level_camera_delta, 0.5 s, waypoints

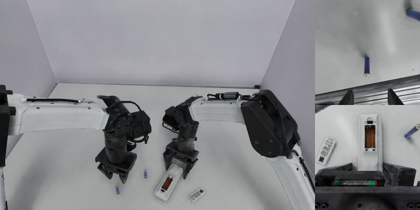R 79 656 403, -20 89 -41, -86 4 51, 64. L -113 584 335, -5 98 -16, 94 0 -34, 41. Camera 671, 1 66 76, 100 -2 0

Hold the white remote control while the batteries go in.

R493498502502500503501 L494526494500500502501
